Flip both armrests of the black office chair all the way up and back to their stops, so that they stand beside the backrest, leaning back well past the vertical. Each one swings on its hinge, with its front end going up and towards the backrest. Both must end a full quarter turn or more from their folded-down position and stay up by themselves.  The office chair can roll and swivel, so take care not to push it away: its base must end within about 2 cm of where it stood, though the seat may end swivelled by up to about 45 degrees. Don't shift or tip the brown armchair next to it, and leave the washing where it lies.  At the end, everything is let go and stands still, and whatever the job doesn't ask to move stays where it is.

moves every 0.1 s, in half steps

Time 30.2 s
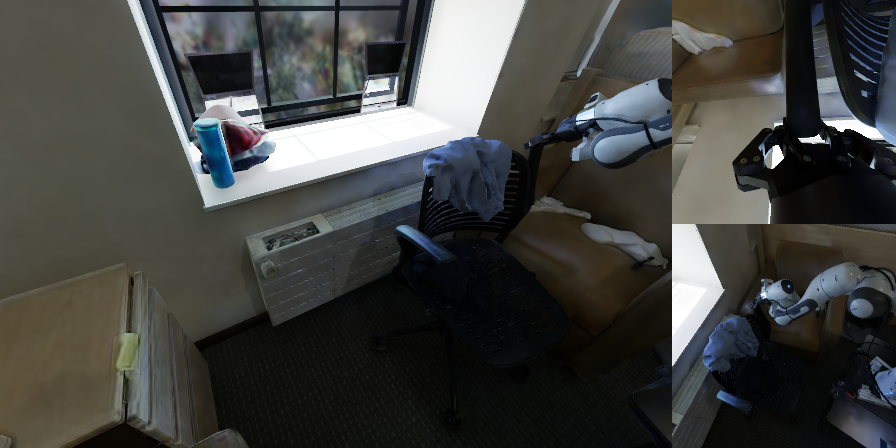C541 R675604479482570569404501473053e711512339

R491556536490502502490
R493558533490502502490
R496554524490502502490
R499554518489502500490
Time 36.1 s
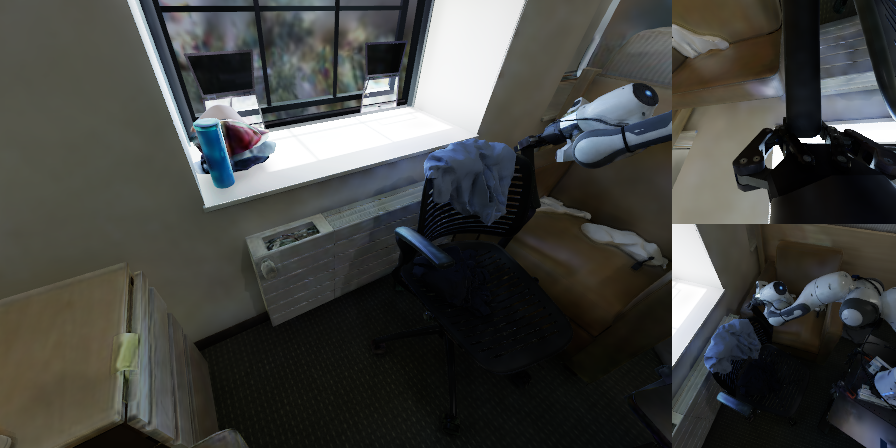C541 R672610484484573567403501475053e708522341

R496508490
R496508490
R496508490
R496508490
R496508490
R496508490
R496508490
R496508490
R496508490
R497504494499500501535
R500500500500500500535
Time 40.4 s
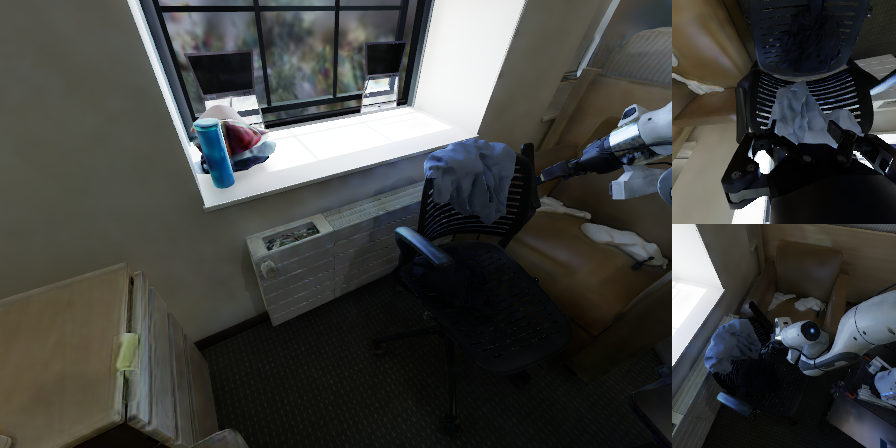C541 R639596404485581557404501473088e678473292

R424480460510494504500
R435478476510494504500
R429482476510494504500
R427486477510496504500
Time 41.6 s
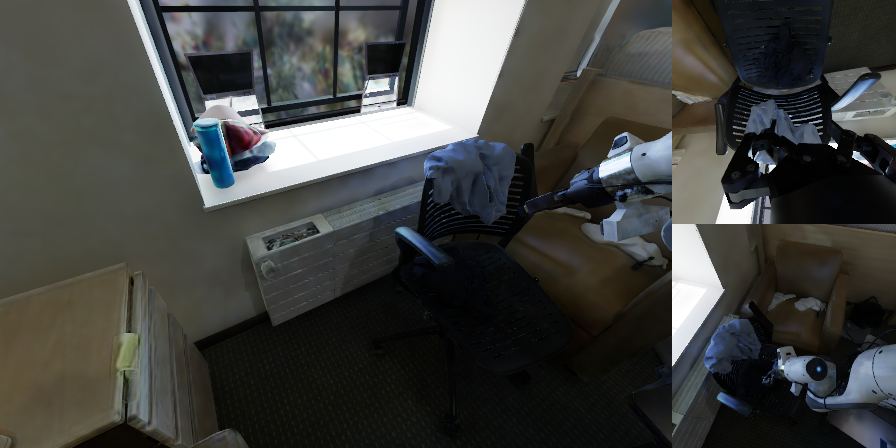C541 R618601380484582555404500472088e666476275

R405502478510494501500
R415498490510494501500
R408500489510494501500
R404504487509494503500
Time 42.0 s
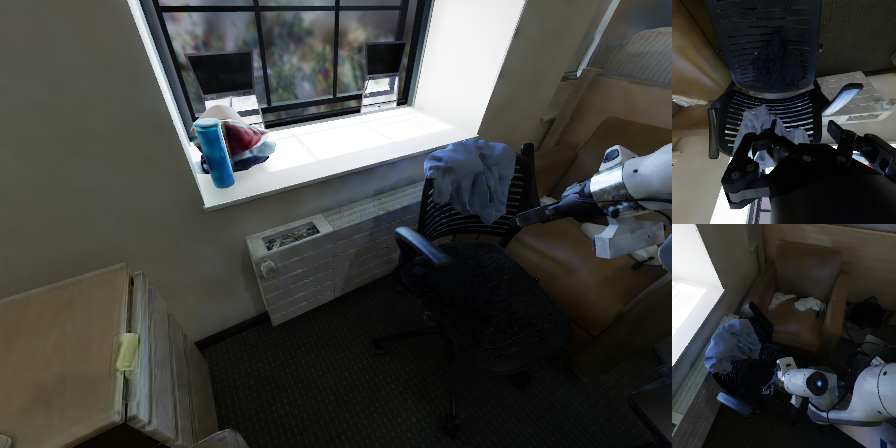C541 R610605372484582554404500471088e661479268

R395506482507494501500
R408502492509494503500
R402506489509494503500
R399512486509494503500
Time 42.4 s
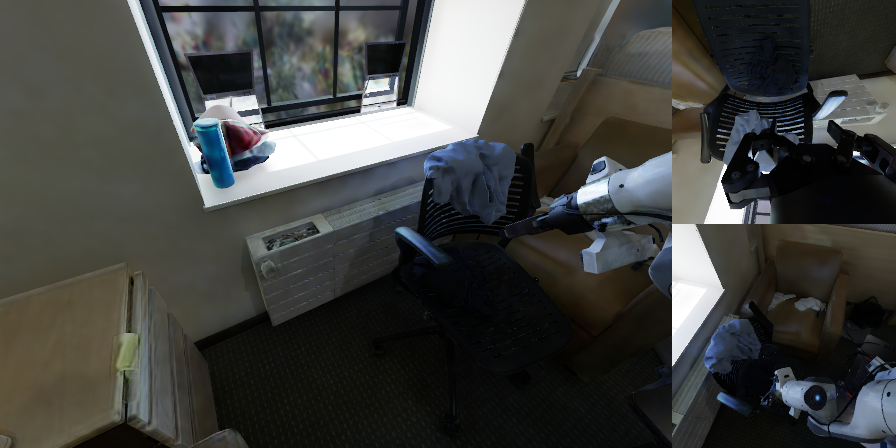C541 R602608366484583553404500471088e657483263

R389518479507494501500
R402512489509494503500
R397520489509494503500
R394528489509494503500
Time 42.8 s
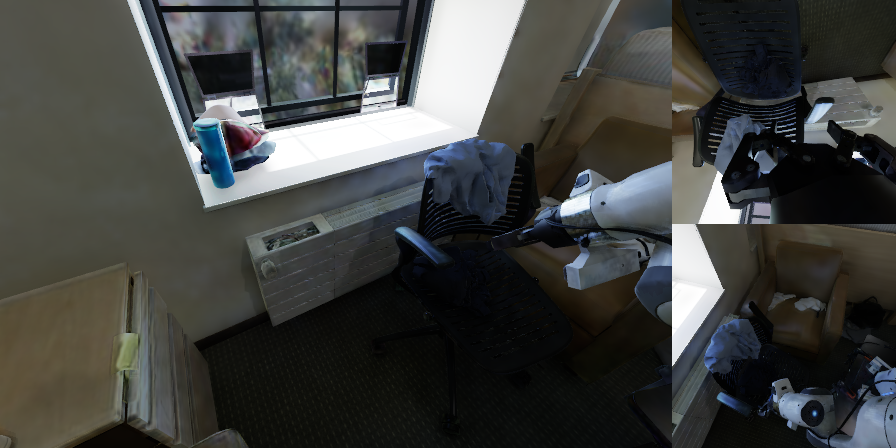C541 R594612361484583553404500471088e653487259

R389532488507492501500
R399528492507492504500
R407530502507492504500
R417530511507494504500
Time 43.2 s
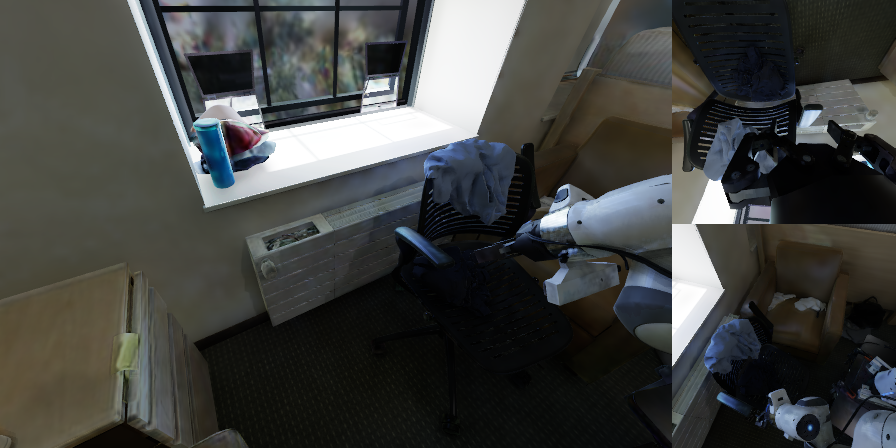C541 R587616358484583553404501471088e650493256

R422530517506494503500
R427528518504494504500
R430526518504492504500
R434520517504492504500
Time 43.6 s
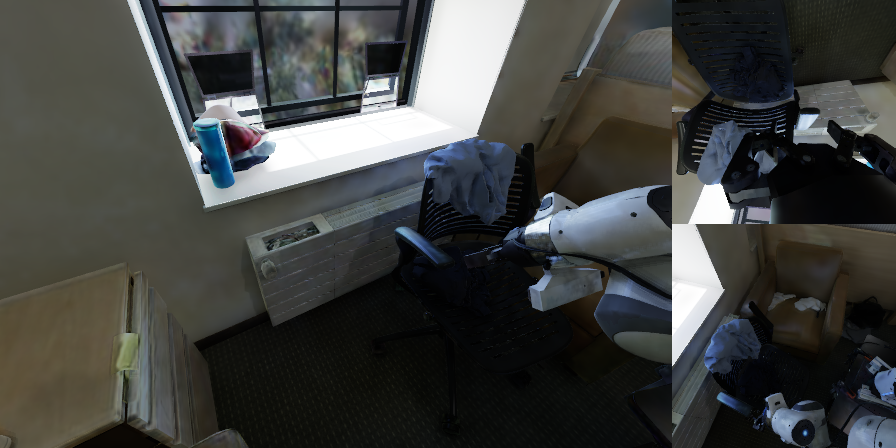C541 R583621358485583554404502471088e646498256

R437518514503494506500
R438516512503494506500
R438516512503494506500
R439516511503492506500
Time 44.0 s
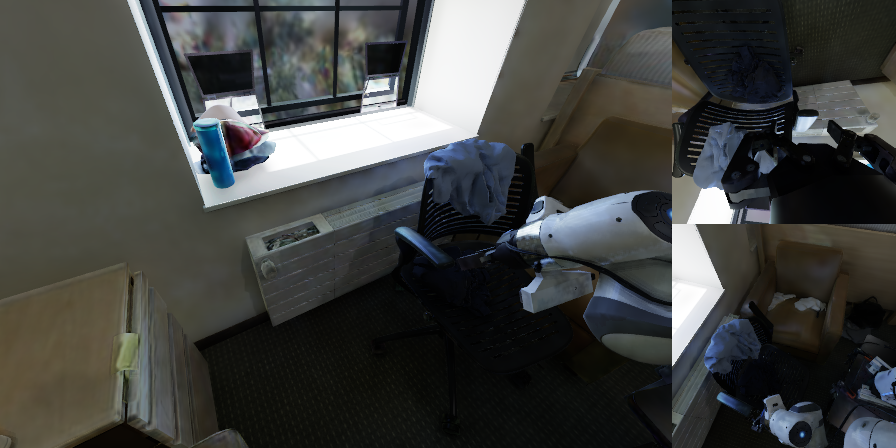C541 R581623359485583553404502471088e645500257

R442512511503492506500
R446506509503492506500
R449502509503494506500
R452500509504494504500
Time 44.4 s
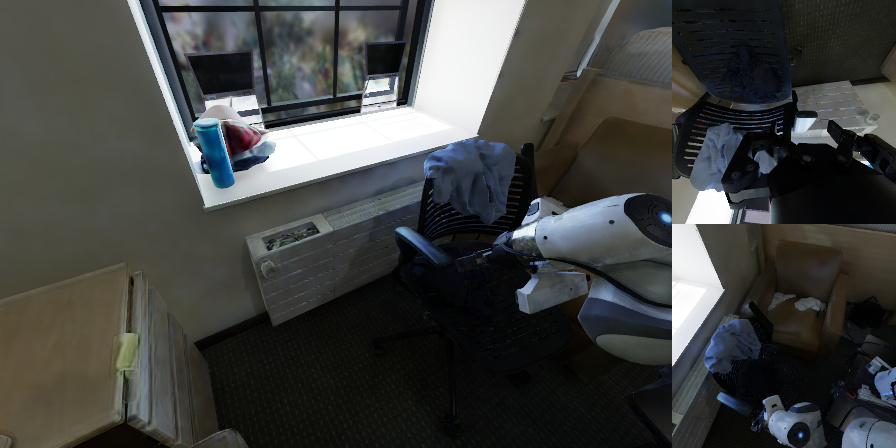C541 R580625359485583553404502470088e644501258

R452500509504494504500
R452500509504492504500
R458500509504494504500
R468500508501494504500
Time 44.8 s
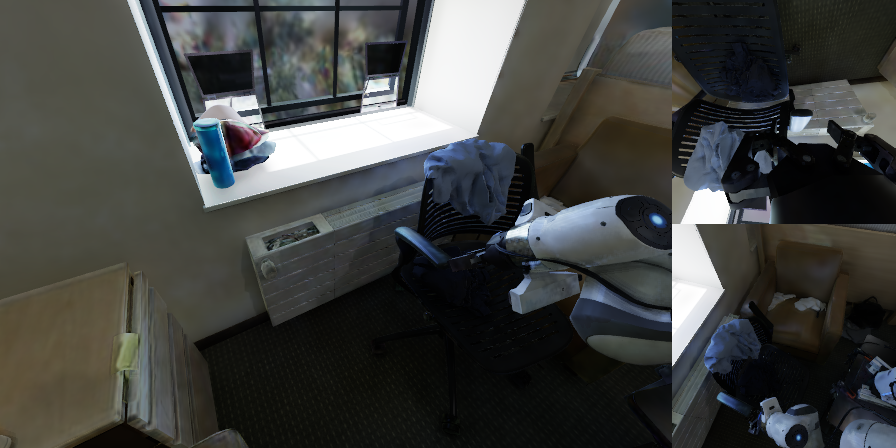C541 R576625359483583554405501469088e643503258

R479498505
R490498502
R496494501
R499494499
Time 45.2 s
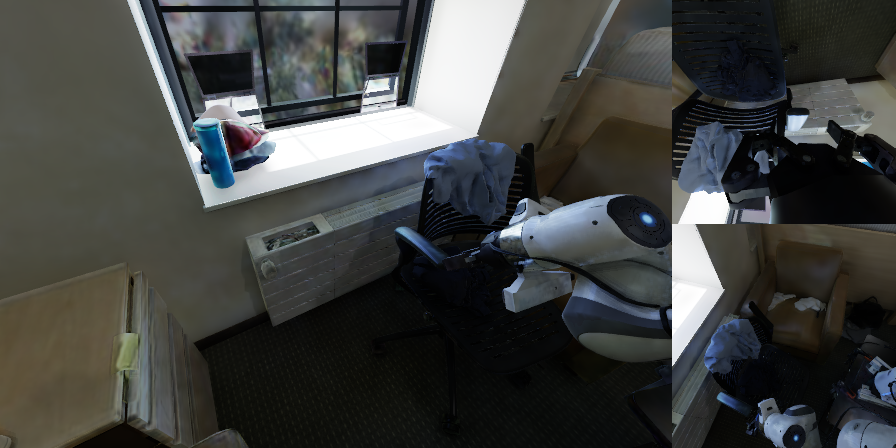C541 R574625360482582554405500469088e643504260

R500496497
R503496497
R504498499
R506498497
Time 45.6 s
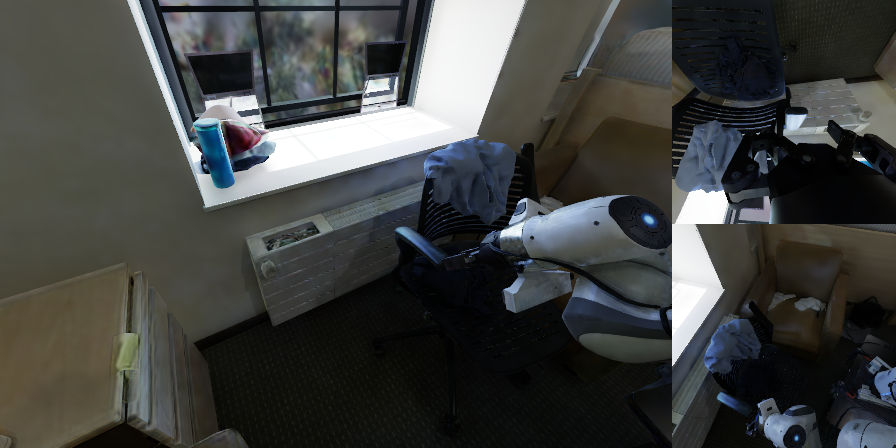C541 R573625360481582554405500468088e643504260

R507498498
R506498497
R506498497
R504498496
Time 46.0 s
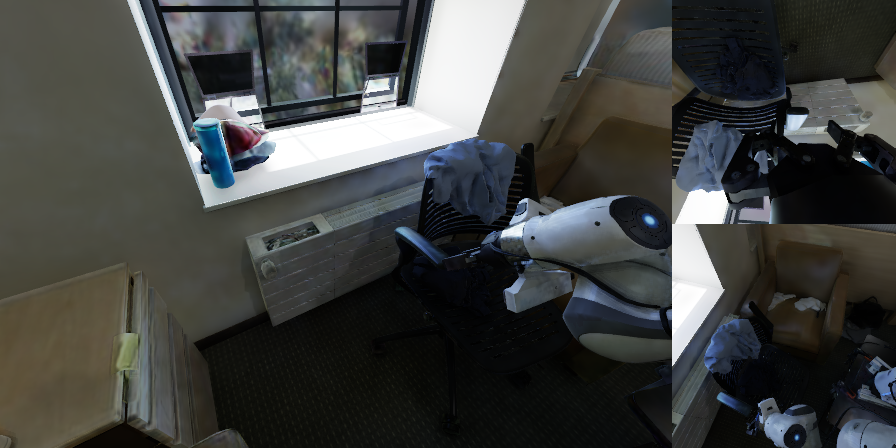C541 R574625360481582554405500467088e643504260

R501496496
R501496496
R501496496
R501496496
R500498497
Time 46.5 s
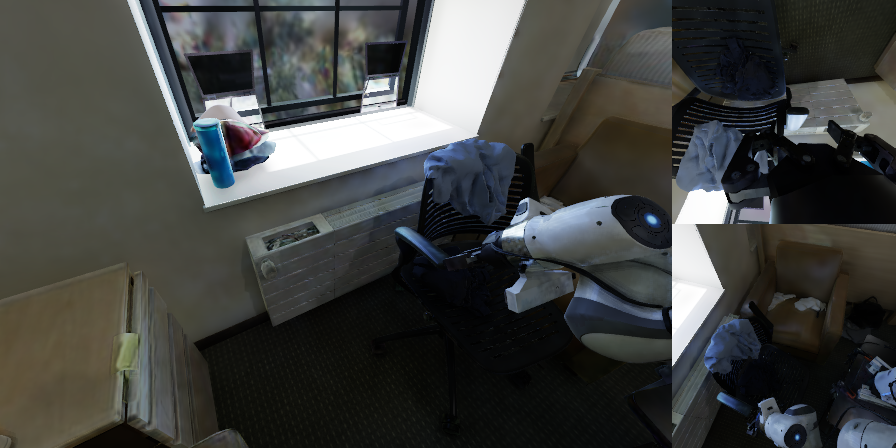C541 R574625360481582554406500467088e643504260

hold
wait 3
R493526516501502499500
R486546529
R481560540
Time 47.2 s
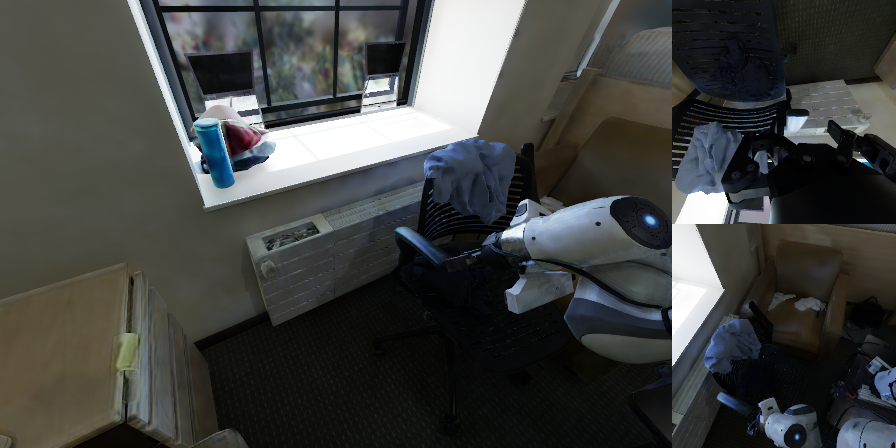C541 R574627360481583553406500467088e643504261

R477560544503504500500
R475560546
R475554540
R475550534
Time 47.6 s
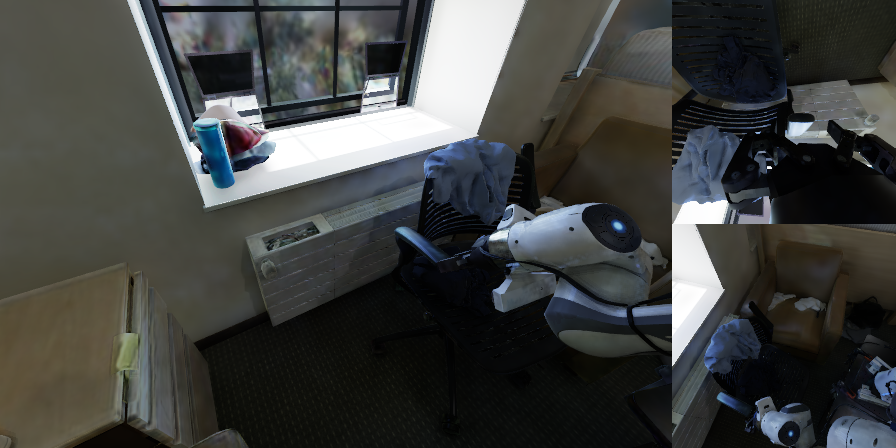C541 R573633365482583553405500468088e641510265

R476546530
R479540527
R481538526
R482536524
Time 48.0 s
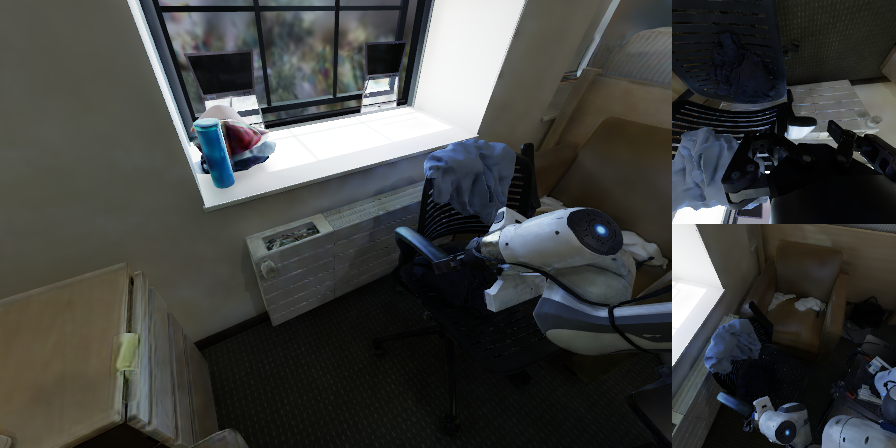C541 R572636367482583553405501467088e639514267

R483536523
R483536523
R486532520
R488526516
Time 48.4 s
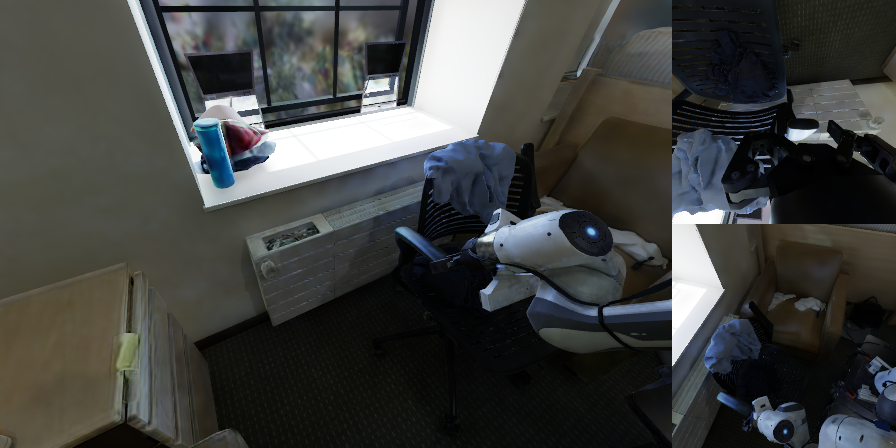C541 R571638369482582554405501467088e639516268

R487522513
R487520510
R489520511
R490520510
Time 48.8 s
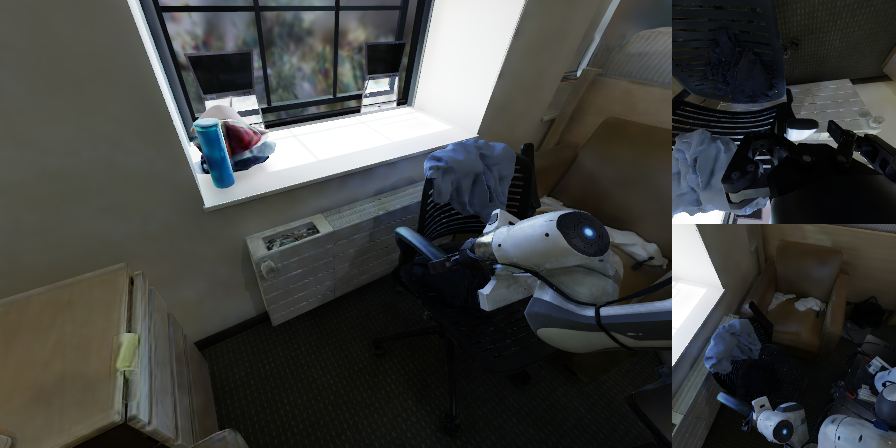C541 R571639369482582554405500468088e639517269

R493520510
R496514507
R497508506
hold
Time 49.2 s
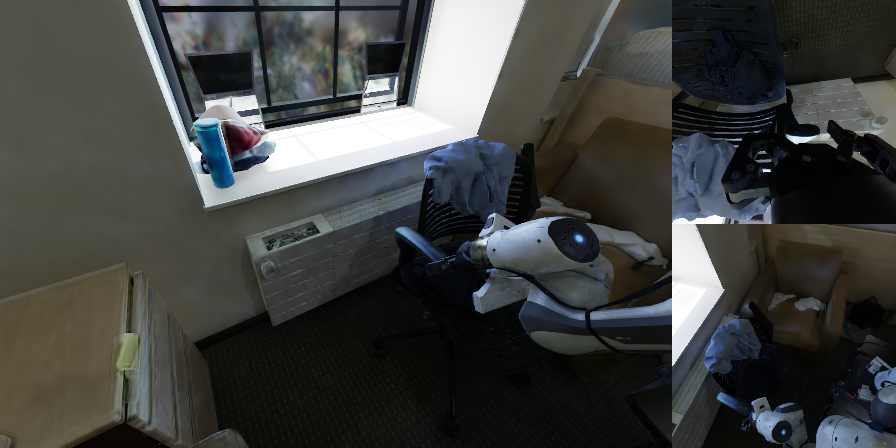C541 R570641370482582554405500469088e638520269

R499496501
R501494501
R503494500
R504496499
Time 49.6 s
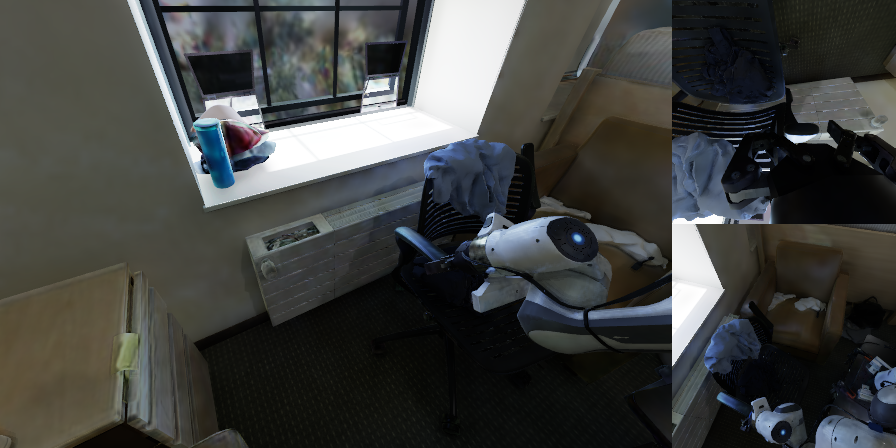C541 R569641370482582555405500469088e638520269

R506496497
R504498496
R504498496
R504498496
R503496497
R501496496499500499460
R501496496499500499460
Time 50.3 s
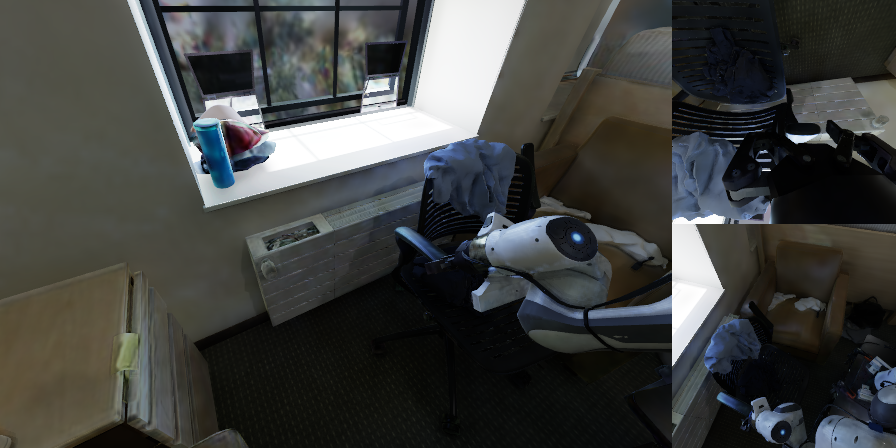C541 R570641371482582555405500469079e638520269

R501496496500500500460
R501496496500500500460
R503498497500500500460
R499498496499500501460
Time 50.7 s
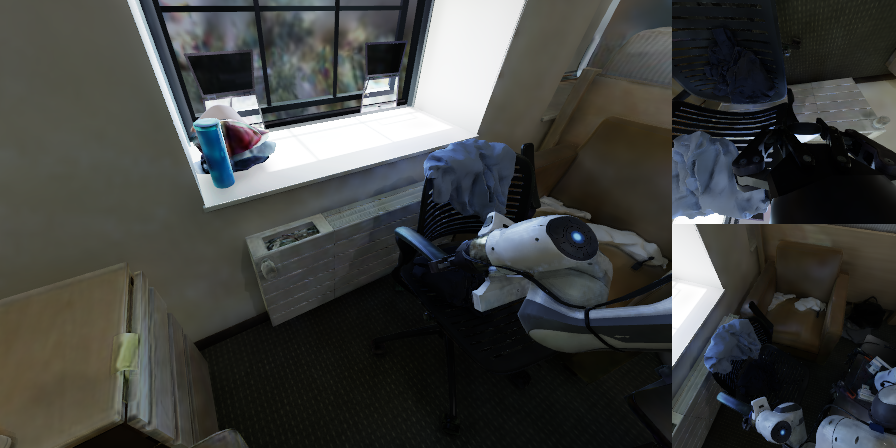C541 R570641371483582555405501469054e638520269

R499498496499500501460
R499498496499500501460
R499498496
R499498496
R499498496
R499498496
R500498492499496501490
R503498486
R510496476499488501490
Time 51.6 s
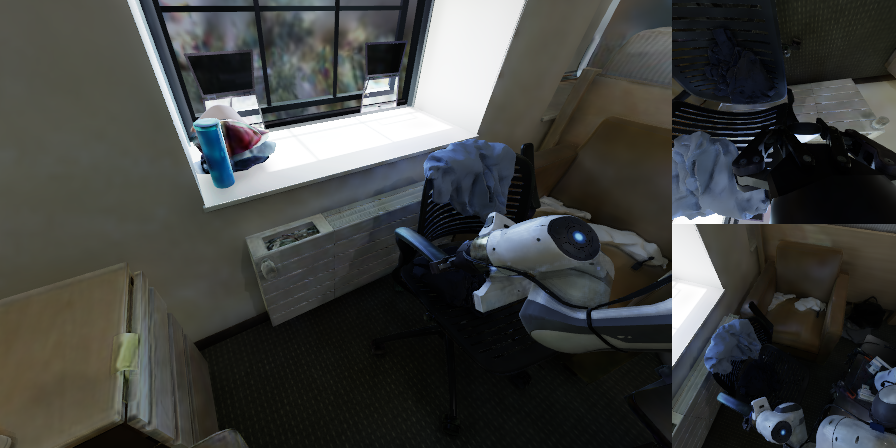C541 R571641370483582554405501468054e638519269

R516494466499482501490
R525488457499476501490
R530484451501470501490
R537476447501466501490
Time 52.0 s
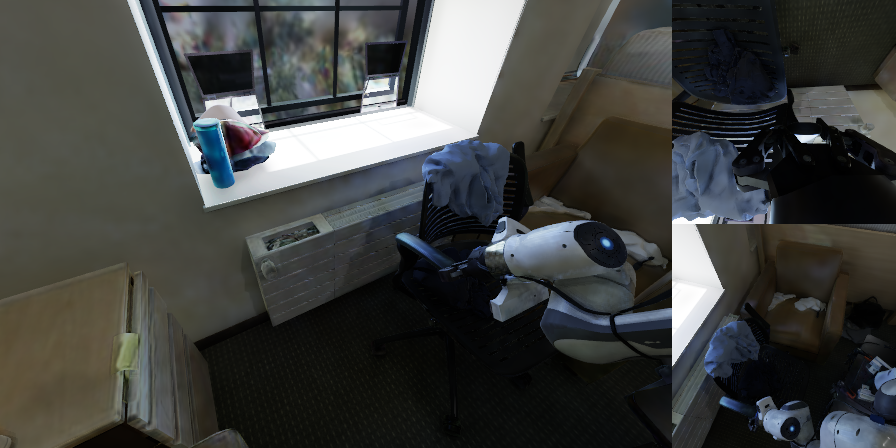C541 R573641365478582552408501461054e640514270

R542468446501464501490
R543456450501462501490
R545444454501462501490
R540432464503462503490
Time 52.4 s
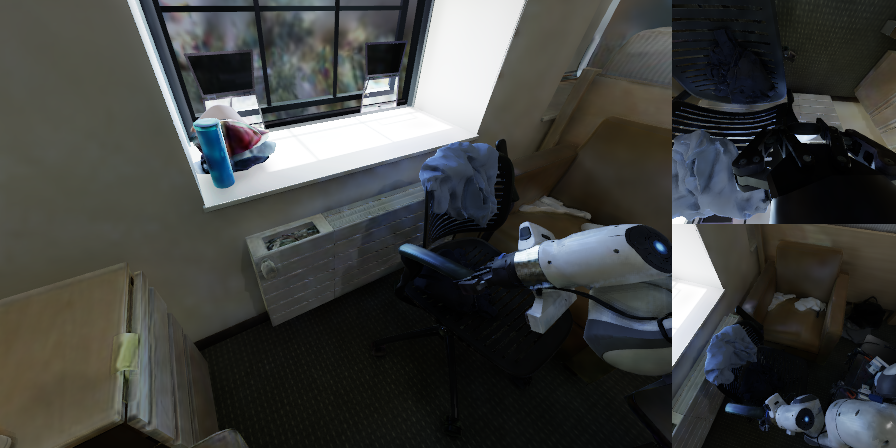C541 R580639355469583546417500444054e645504276

R536426471503464503490
R528418483503468503490
R520414491504470504490
R504408507504476504490
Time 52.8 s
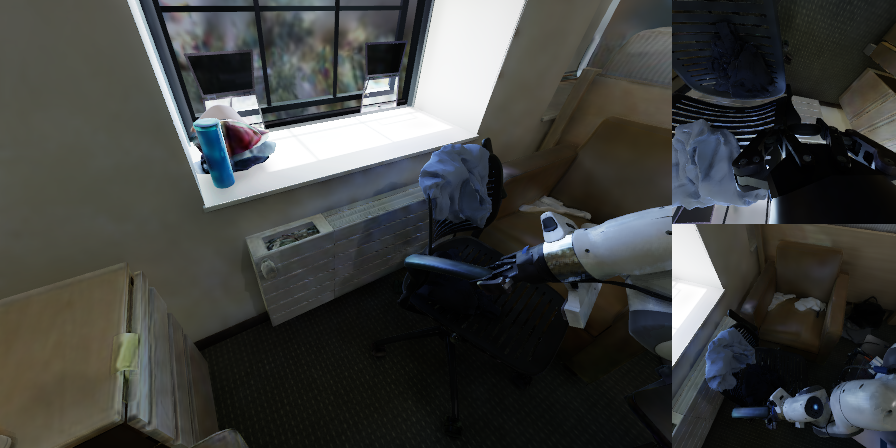C541 R585632351464584541425500434055e651495281

R489404520504482504490
R469400537507488507490
R454400550510492510490
R443404562513496510490
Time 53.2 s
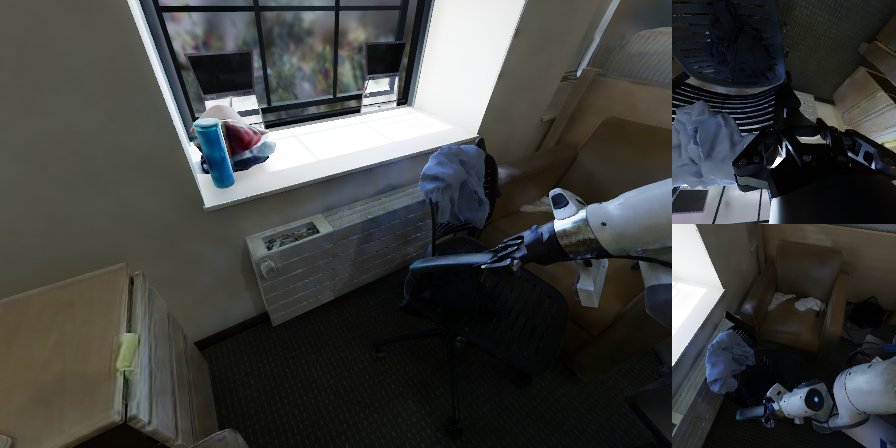C541 R583620353459582539430499429055e658487284

R435406570513498510490
R428412578514498511490
R422414583514498511490
R424422582514498511490
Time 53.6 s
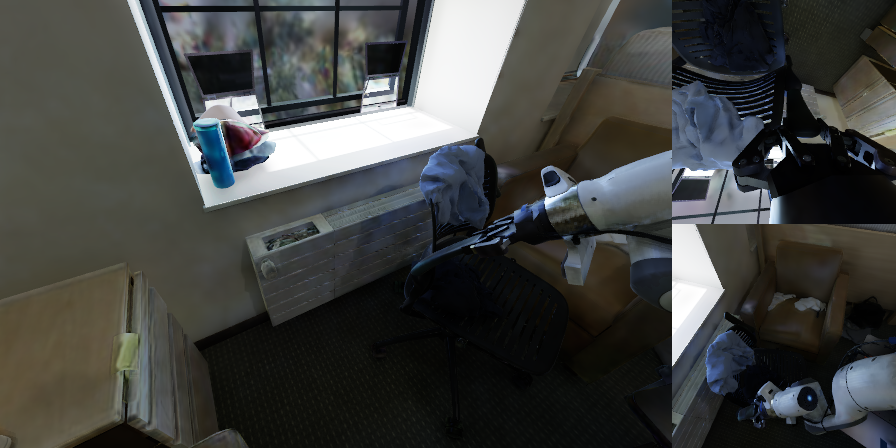C541 R575610360456580542430499429055e660485285

R424430582514496511490
R425436580516496512490
R426442579516496512490
R429448576514498511490
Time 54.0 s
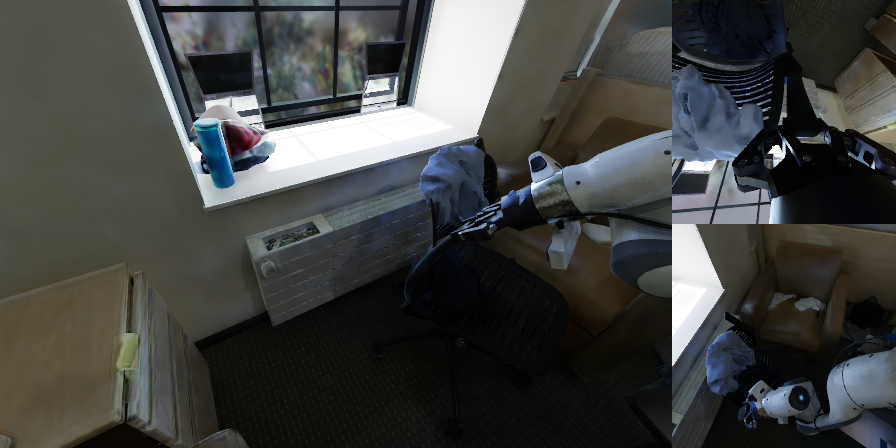C541 R569606366455578543430499429055e659486286

R432454573513498510490
R435458570513498510490
R437462568511496508490
R440466565511496508490
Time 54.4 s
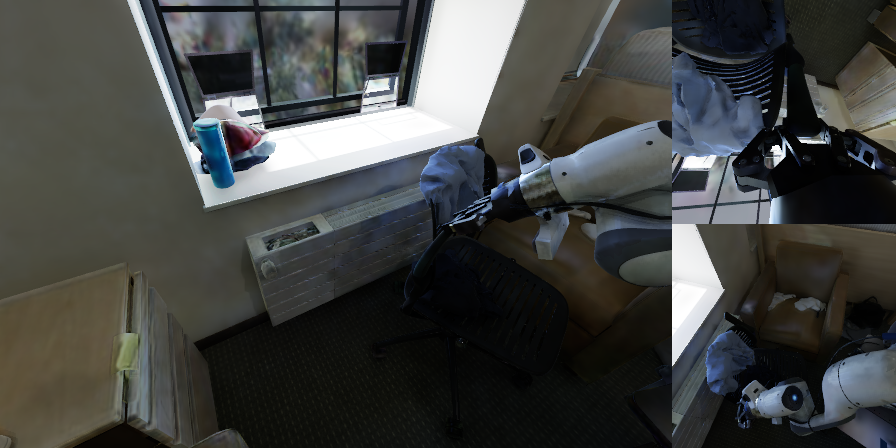C541 R565604370454577544430499429055e659487288

R442468563511496508490
R444470560511496508490
R446472559510498507490
R451474556510498507490
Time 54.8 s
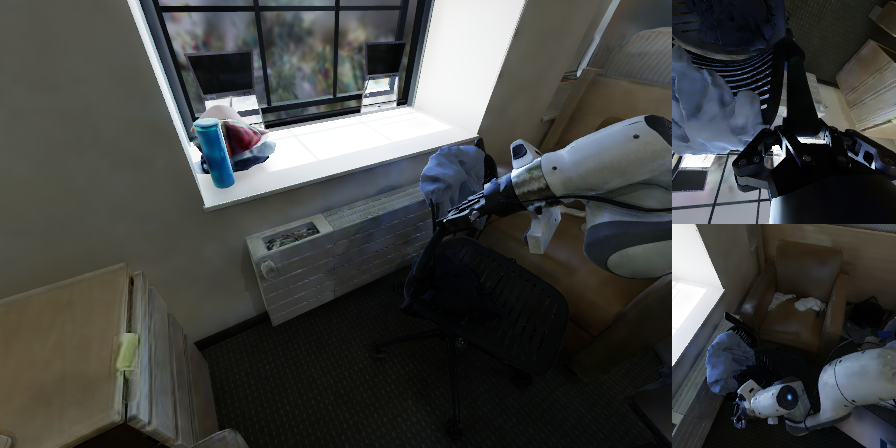C541 R563603372454577544430498429055e659489290

R453476555510498507490
R451476553510496507490
R451478553511496505490
R451478553511496505490
